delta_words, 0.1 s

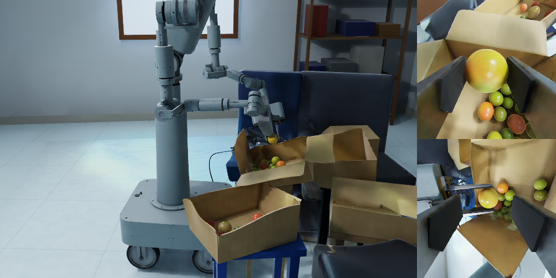R 288 640 1879, 33 69 65, 3 68 -73, 62. L 307 707 1942, 13 68 -72, -95 29 11, 48. Base. Head -24 71. Camera 1027, 0 34 94, 100 0 0

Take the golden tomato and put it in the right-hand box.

R right 0 tipaway 0 open 1 L left 2 up 16 near 18 tipnear 7 cw 7 tipleft 2 close 3 B500500500 E500500
